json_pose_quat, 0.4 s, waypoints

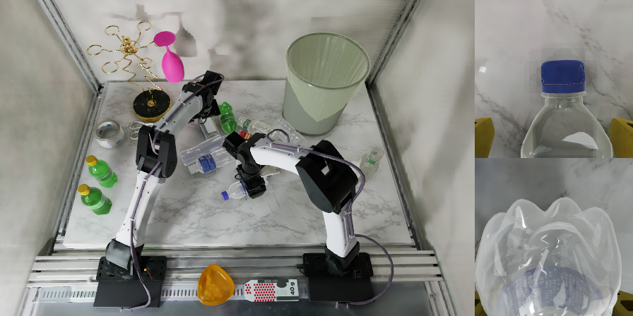R 263 -54 23, 0 0 -100, -91 -41 0, 56. L 559 124 41, 42 17 -89, 34 -94 -2, 72. Camera -164 -10 951, 50 0 -87, -1 -100 -1
{"right": {"position": [0.263, -0.054, 0.023], "rotation": [0.000, -0.839, 0.544, 0.000], "gripper": 0.056}, "left": {"position": [0.559, 0.124, 0.041], "rotation": [0.048, -0.958, -0.167, -0.227], "gripper": 0.072}}

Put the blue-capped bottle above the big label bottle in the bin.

{"right": {"rotation": [0.001, -0.839, 0.544, 0.000], "gripper": 0.016}, "left": {"position": [0.568, 0.125, 0.026], "rotation": [0.041, -0.955, -0.169, -0.239]}}
